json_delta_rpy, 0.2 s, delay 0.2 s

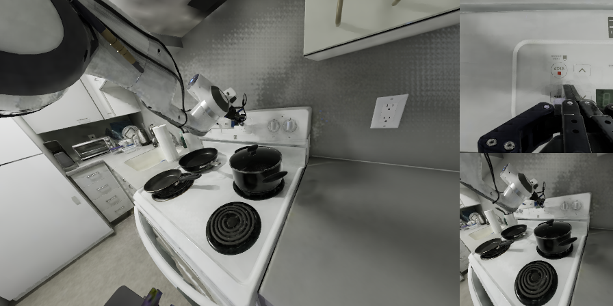R 841 -42 234, 71 -21 -67, 28 96 0, 0. Camera 160 -277 401, 81 42 -41, 36 -91 -21

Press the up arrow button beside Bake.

{"arm": {"position": {"x": 1.2, "y": 5.1, "z": 0.1}}}
